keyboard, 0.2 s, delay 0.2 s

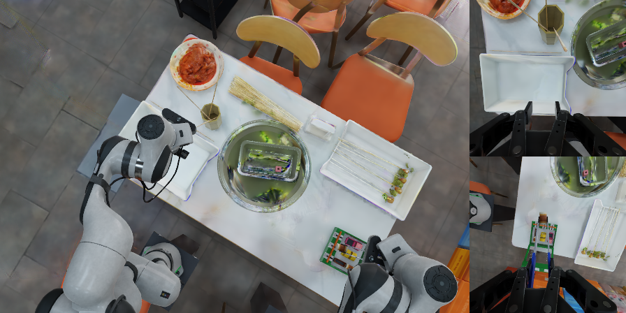R 428 1063 -167, 5 100 -2, 31 1 95, 34. L -220 1197 191, -1 100 -1, 86 0 -52, 45. Camera 1475, 0 99 14, 100 0 0

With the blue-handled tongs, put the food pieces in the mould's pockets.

R> d11 f42 s18 e2 x3
